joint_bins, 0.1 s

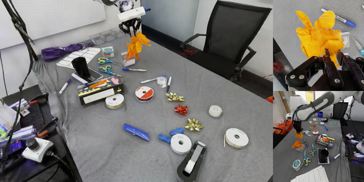R joints 4 39 0 -80 3 131 -66, 777 68 225, 20 5 -98, -91 38 -17, 23. Camera 281 -727 624, 39 63 -68, 82 -57 -6

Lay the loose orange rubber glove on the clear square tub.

131 130 128 126 128 132 131 0
